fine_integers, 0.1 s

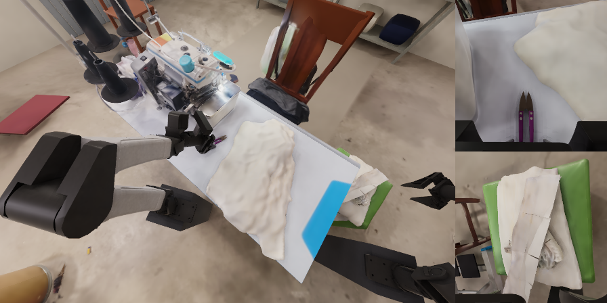R 344 -617 -104, 35 14 -93, -59 -73 -33, 74. L 291 325 13, 56 -59 -58, -72 -70 2, 37. Camera 33 181 586, 38 10 -92, 26 -96 0
34364,-61739,-10423,-26751,9951,-4185,7400,29120,32517,1277,23123,-9673,11751,3697

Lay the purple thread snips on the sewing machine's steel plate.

34372,-61746,-10424,-26752,9950,-4190,7400,29311,32645,1295,23289,-9511,11808,3678
